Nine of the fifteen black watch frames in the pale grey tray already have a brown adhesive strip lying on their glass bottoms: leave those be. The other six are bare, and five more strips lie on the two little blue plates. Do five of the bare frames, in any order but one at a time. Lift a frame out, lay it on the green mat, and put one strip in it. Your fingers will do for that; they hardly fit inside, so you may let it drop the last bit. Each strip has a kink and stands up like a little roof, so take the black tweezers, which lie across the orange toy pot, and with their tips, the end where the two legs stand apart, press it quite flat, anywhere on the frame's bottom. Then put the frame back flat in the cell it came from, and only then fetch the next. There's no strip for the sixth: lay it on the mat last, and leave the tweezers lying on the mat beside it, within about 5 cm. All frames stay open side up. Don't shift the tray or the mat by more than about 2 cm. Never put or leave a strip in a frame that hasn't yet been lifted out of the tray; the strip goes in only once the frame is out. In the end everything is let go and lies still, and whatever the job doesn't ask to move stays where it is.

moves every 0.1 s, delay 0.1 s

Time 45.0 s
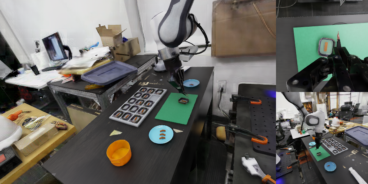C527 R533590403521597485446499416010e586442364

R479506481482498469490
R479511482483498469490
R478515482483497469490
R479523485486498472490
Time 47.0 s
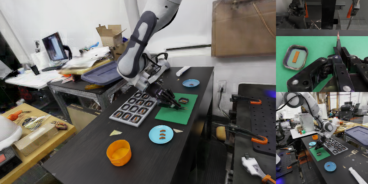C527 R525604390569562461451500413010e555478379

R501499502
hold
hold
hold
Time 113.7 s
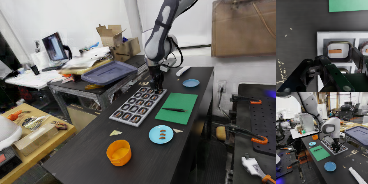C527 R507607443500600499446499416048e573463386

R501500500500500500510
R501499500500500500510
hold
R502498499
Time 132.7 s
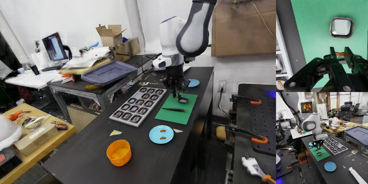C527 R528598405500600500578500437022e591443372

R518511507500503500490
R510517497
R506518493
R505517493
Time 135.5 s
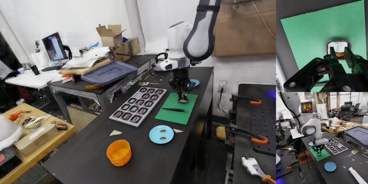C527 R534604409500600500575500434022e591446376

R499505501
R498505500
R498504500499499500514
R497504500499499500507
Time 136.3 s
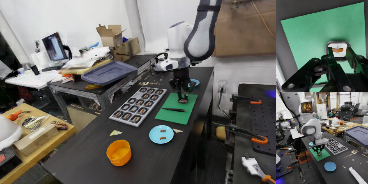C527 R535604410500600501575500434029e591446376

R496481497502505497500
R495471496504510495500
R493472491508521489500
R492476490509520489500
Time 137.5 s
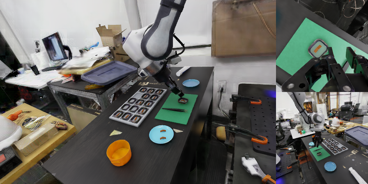C527 R530591397557582501499502400029e573451367

R475519482489546470500
R477522486489534479500
R479523490491523486500
R483524492493513492500
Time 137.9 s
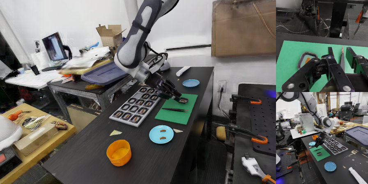C527 R527594394570564469458502409029e560469376

R486522492495508496500
R488518492496505498500
R490514493496504499500
R491509493496503499500
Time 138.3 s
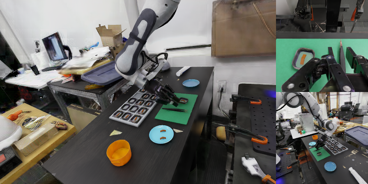C527 R526600393571560464453502412029e556478380

R492506493496503500500
R492504492496503500500
R493503492496503500500
R493503492496503500500
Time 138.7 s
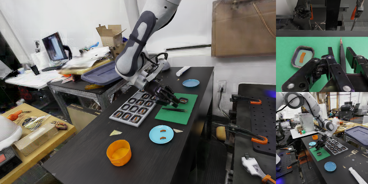C527 R525601394571560464453502412029e555479380

R493503492496503499500
R494503494497502499500
R496503496
R497503498
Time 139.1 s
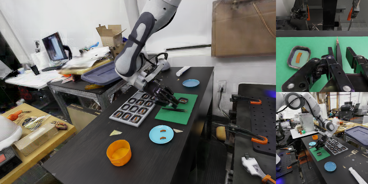C527 R524602392571559460451500413029e555480380

R499501499
hold
hold
R500498500
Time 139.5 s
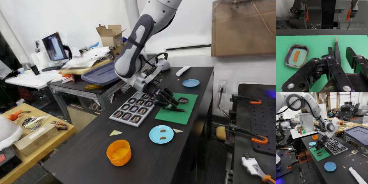C527 R523602392571558460451500413029e554482380

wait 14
R503501498500498500500
R505503497
R505506497
R504508499
R502511500
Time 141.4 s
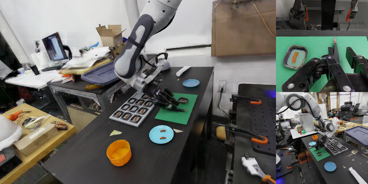C527 R524602390571557460451500413029e554482380

R501513502
R500515502
R500517503
R500517503
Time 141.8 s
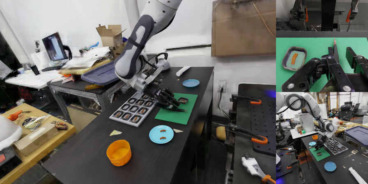C527 R524603390572557460451500413029e554482380

R500517503
R500516503
R499515503
R499514504
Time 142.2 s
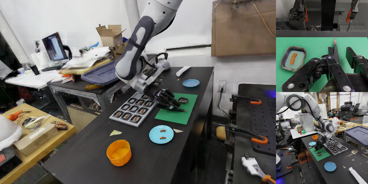C527 R525604390572557460451500413029e554482380

R499514504
R499513504
R500512504
R501508503501499501470
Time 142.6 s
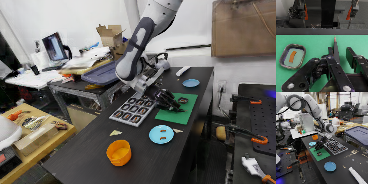C527 R524606390571558460451500413029e554483381

R500503503500499501470
R502499501500499500473
R503497500500500500484
R503489499500500500489
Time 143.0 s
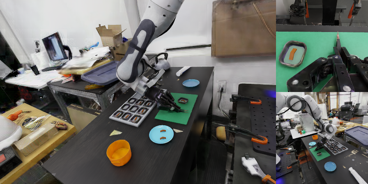C527 R525607390571558461452500412010e554483381

R503481499500500500489
R503465502502501503489
R504449504503502505490
R507443513508506513490
R510443520512510520490
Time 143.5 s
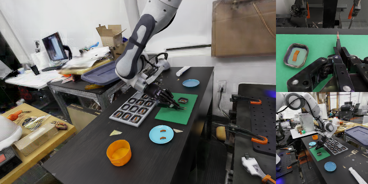C527 R523600393569562463452501412010e558476379

R515457526516514526490
R520469526518517529490
R523480524520517530490
R524486522521517530490
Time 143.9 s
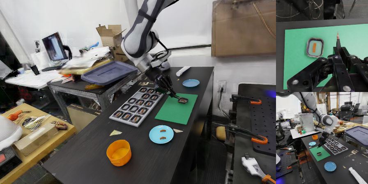C527 R523593405543585470441501419010e570458376

R523489519522517528490
R522489518523516527490
R519490512518514520490
R516492506514512515490
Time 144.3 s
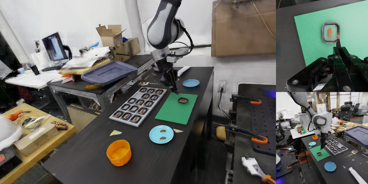C527 R527593414517597485433501426010e582447370

R511497500508510509490
R507502497504508505490
R505504496501506503490
R503504497500505501490
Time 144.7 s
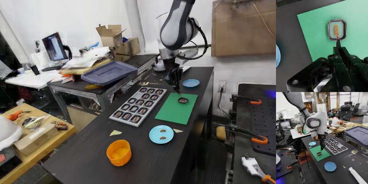C527 R529594415507600494429501429010e586443367

R502503498501505502490
R502503498502505503490
R502502498502505503490
R503501498501505502490
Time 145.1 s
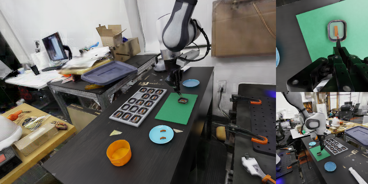C527 R530595415505600495429500430010e586443367

R503500499501505501490
R502498500500505501490
R502498500500505501490
R502498500500504500490
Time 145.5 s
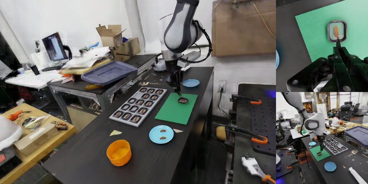C527 R530596415504600496428500431010e586443367

R502498499
R501498499
R501497499
R501497499
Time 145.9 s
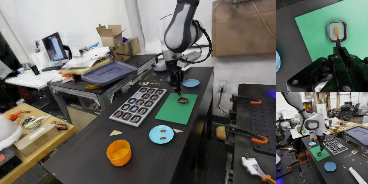C527 R530596415504600496426500433010e586443367

R501497499
R501498499
hold
hold
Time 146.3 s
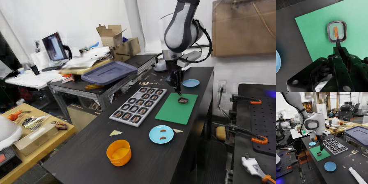C527 R530595414504600496426500433010e586443367

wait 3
R500501500
R501502500500499501490
R501503500
R501503500501499502490
R500503500
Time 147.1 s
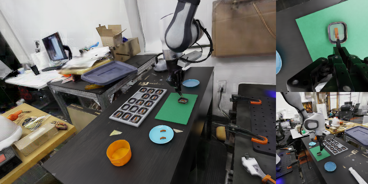C527 R531595414504600496425500433010e587443367

R500504500502499502490
R500504500502499502490
R500505500502499503490
R500505500502499503490
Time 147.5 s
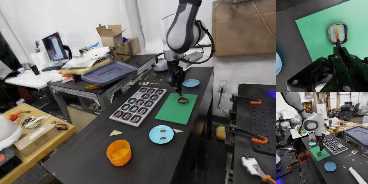C527 R531596414502600497425500433010e587443367

R501506500503499503490
R500506499503496503490
R500507499503494504490
R499507499503489504490
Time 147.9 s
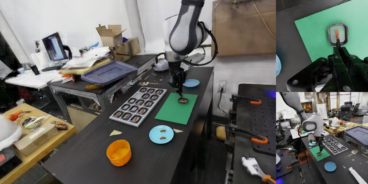C527 R532597413500600499426499433010e587443367

R499507499503485503490
R498507499502483502490
R498507499502482502490
R499506500501486501490
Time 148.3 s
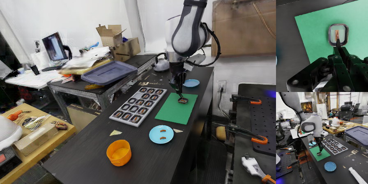C527 R531598413497600501435499424010e587443367

R500506500501490501490
R500506501501493501490
R499506501501495501490
R499506501501496500490
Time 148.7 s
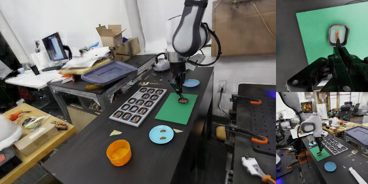C527 R531598413497600501439498421010e587443368

R499506501501496500490
R500506501501497500490
R500506501
R500506501
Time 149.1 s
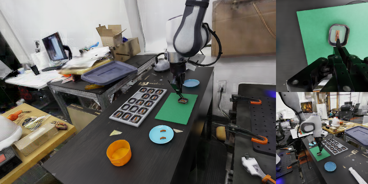C527 R531598413496600502441499419010e587443368

R500505501
R500505501
R500505501
R501505502499505500490
R502505502499510500490
R502505502499515500490
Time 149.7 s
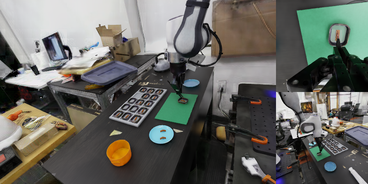C527 R531598413496600502440499420010e587443368

R502504502499518500490
R502504502499520500490
R502504501499520500490
R500503500500521500490
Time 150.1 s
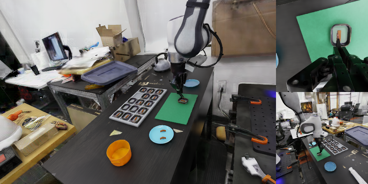C527 R533599414496600502429499430010e587443368

R499501499500521499490
R499501498500516500490
R498501498499511500490
R498501497499507500490
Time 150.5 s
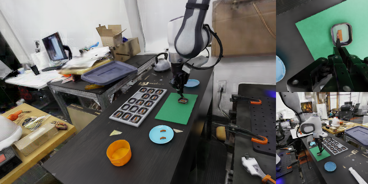C527 R533599415497600503420499440010e586443368

R498501497499505500490
R497501497500505500490
R497501497500505500490
R497501497500504500490
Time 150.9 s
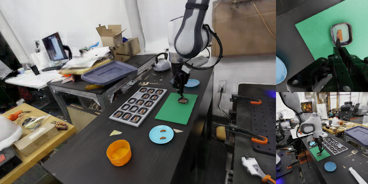C527 R533599415497600503418499442010e586443368

R497500496
R497500496
R497500497
R498501497
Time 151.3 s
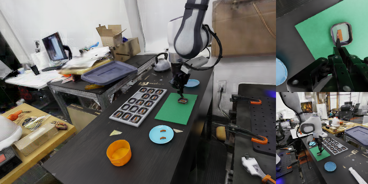C527 R533599415497600503417499443010e586443367

R499500498
hold
R502501501
R504502503
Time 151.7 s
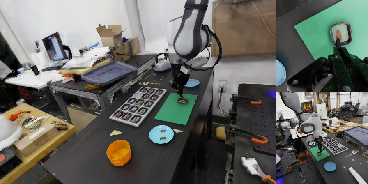C527 R532599414496600503417499444010e585443367

R504497503
R504491503
R504486503
R504481503
R503477501498498498490
R503472499497497497490
R500474491490493492490
R495477485484488488490
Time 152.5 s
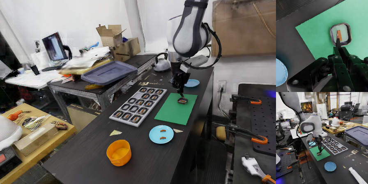C527 R533597413499600500417500444010e586442366

R488481479478484483490
R484484477474481480490
R482489477473480477490
R480494478472480475490
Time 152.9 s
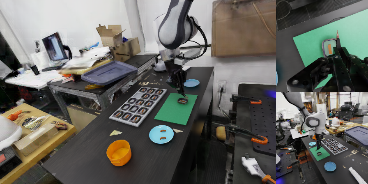C527 R532593404517597482425501434010e584443366

R479501479473480473490
R480504481474479472490
R482513486478480472490
R483520491481481474490
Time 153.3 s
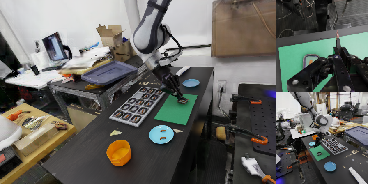C527 R528593391550578463440500420010e570457373

R487525500486486481490
R490527508491491487490
R494520514494494493490
R497510518497496496490
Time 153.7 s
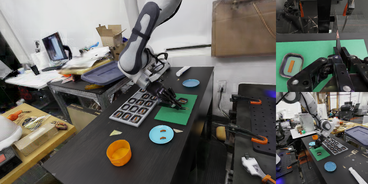C527 R525603386565565461448501415010e558472377

R497498519498497498490
R498490518499497499490
R498487517
R500487516499497500490
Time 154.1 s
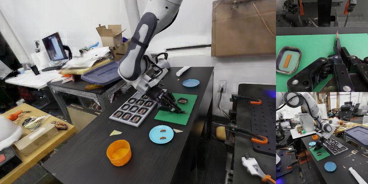C527 R524607387566564461449500414010e555477378

R501488515499497499490
R501488515499497499490
R500489513
R500493509
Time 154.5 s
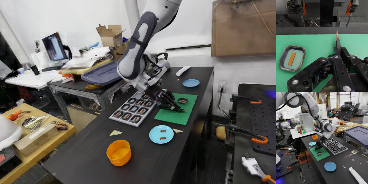C527 R524605389567563462450501413010e555477378

R501496505
R501499500
R500501498
R499501497
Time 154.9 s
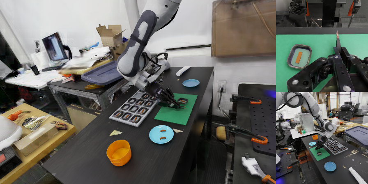C527 R525603392568563462451500413010e556477379

R499501497
hold
hold
hold
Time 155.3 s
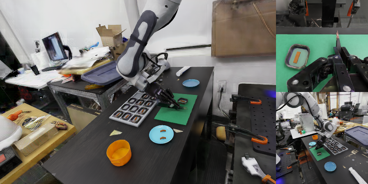C527 R524604391568563462451500413010e556477379

hold
R501493500
R501486500
R501472502501502502490
R501459505503502504490
R503457513507506512490
R507461519512509519490
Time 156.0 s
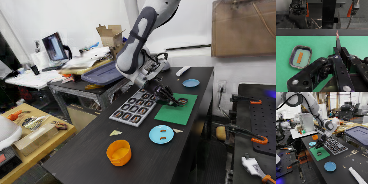C527 R524599393567564462451500413010e558474379

R512473524516513525490
R516483525519515529490
R519489525521516530490
R521492524523517530490
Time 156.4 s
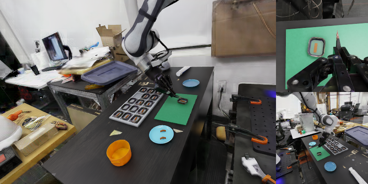C527 R523593405542585469441500419010e571458376

R521492522524517528490
R520491520524516527490
R517493513520514521490
R515495506515511515490
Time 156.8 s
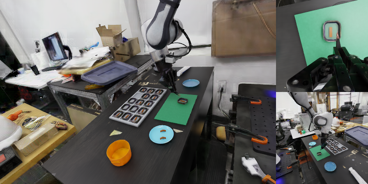C527 R526594415515598486431500428010e581447371

R511499500509508509490
R507503498505506506490
R505504498503504504490
R504504499503504503490
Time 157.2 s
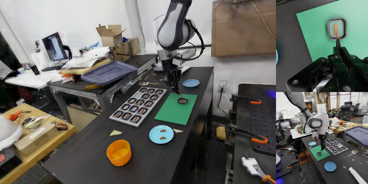C527 R528595415509599492428500430010e584445369

R503504500504504504490
R503504500505504505490
R504503499504503505490
R504502499503503503490
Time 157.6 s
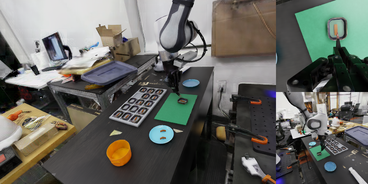C527 R528596415506600494428500431010e584445369

R504500500503503503490
R503498501502503502490
R503498501502503502490
R503498501502503502490
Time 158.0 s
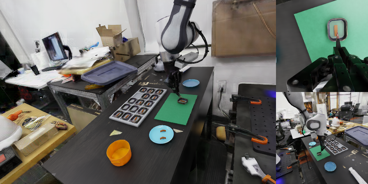C527 R528597415505600494428500431010e584445369

R503498500502502502490
R502497498
R501496497
R500495497
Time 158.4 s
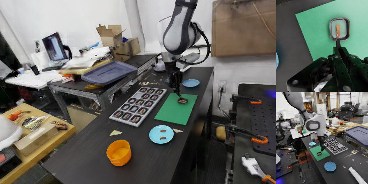C527 R529597415504600496426500432010e585444369

R499496498
R500497500
hold
hold
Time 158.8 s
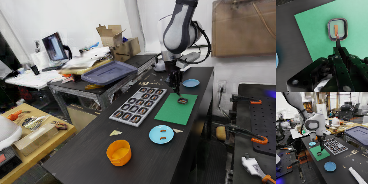C527 R529596415503600496426500433010e585444368

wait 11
R501503499
R502504497
R503505496
R504505496
R503505497
R502505498501500501490
